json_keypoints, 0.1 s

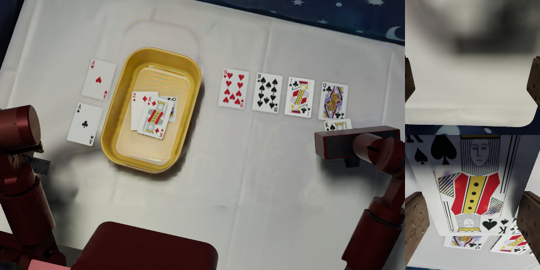R 453 -261 45, 32 11 -94, -32 95 0, 55. L 237 322 115, 0 -1 -100, -100 -3 0, 71. Camera 129 -41 1208, 22 5 -97, 22 -98 0
{"right": {"points": [415.5, -273.7, 158.6, 465.4, -296.5, 45.4, 441.6, -225.2, 45.6]}, "left": {"points": [237.5, 322.9, 235.0, 192.0, 320.2, 115.2, 282.5, 323.1, 114.9]}}

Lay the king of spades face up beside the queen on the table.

{"right": {"points": [463.2, -298.9, 152.9, 508.4, -326.4, 39.6, 496.7, -257.0, 40.0]}, "left": {"points": [237.7, 323.1, 235.0, 191.8, 320.3, 115.2, 282.5, 323.1, 114.8]}}
